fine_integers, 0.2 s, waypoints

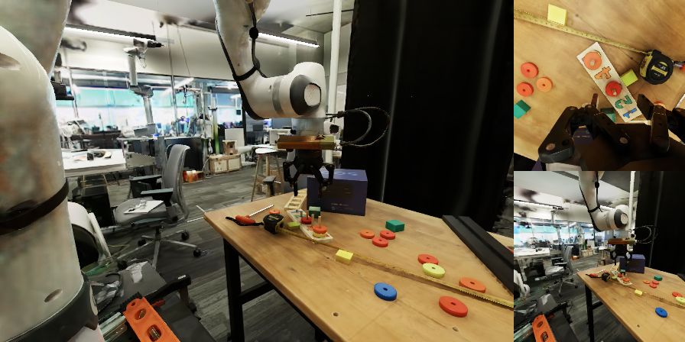R 576 78 106, 1 0 -100, -44 90 0, 61. Camera 57 -307 315, 64 74 -21, 76 -65 -3
57575,7832,10558,-7081,30553,-28,6140

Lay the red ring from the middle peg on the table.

58856,8995,7051,-7013,30596,-48,6244
